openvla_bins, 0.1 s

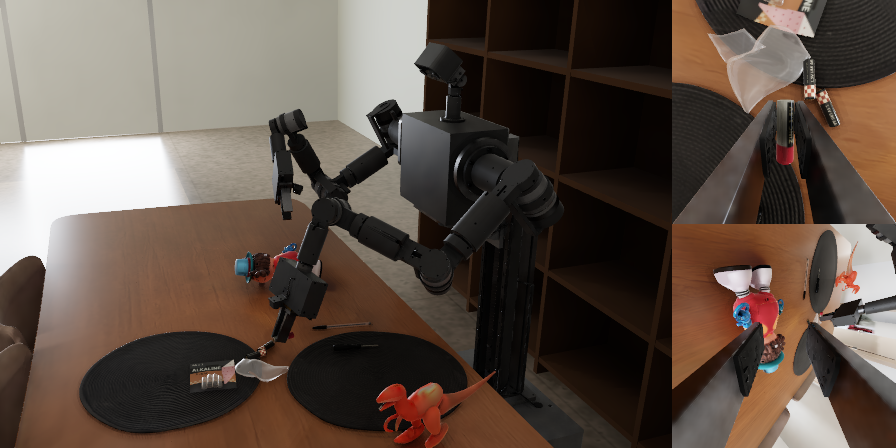R -139 -35 2003, 16 86 -48, 14 -50 -86, 34. L -126 251 1591, -34 93 13, -51 -29 81, 13. Camera 845, 0 -94 -34

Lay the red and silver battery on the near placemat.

128 128 128 128 128 128 101 143 132 123 127 133 129 19
